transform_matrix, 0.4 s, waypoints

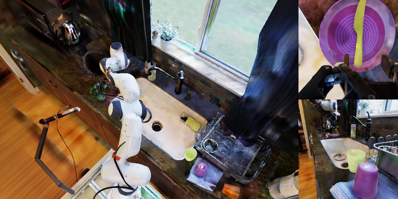R 523 638 112, 3 15 -99, 42 90 15, 56. Camera -128 -277 1429, 40 36 -84, 67 -74 0
matrix: -0.909 0.415 0.029 0.523 0.415 0.898 0.147 0.638 0.035 0.146 -0.989 0.112; gripper: 0.056

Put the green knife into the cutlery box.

matrix: -0.902 0.412 -0.128 0.475 0.381 0.899 0.215 0.668 0.204 0.146 -0.968 0.051; gripper: 0.042
